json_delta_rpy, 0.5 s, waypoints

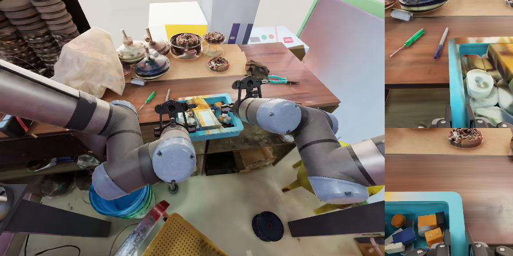R 373 -104 435, 75 10 -66, 14 -99 1, 19. L 270 118 438, 75 10 -66, 13 -99 0, 19. Camera -76 57 895, 59 0 -81, 0 -100 0

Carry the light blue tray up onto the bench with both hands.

{"right": {"position": {"x": 139.6, "y": -20.3, "z": -8.3}, "rotation": {"roll": 0.4, "pitch": 0.1, "yaw": 0.0}, "grip": 0.00}, "left": {"position": {"x": 141.2, "y": -21.1, "z": -9.7}, "rotation": {"roll": -0.2, "pitch": -0.1, "yaw": 0.1}, "grip": 0.00}}
